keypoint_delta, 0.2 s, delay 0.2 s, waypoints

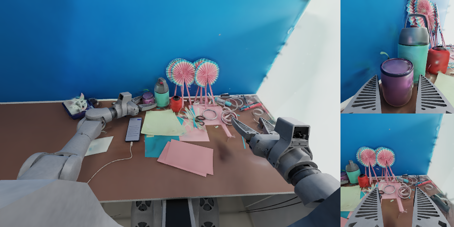R 287 399 328, 1 37 93, 100 0 -1, 95. L -135 588 650, 66 30 69, 72 0 -69, 101. Base. Head 0 47. Camera 627, 0 74 68, 100 0 0

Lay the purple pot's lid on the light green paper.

R501500499495501501504501501 L501499501503497499495498505 B499500500 E500495
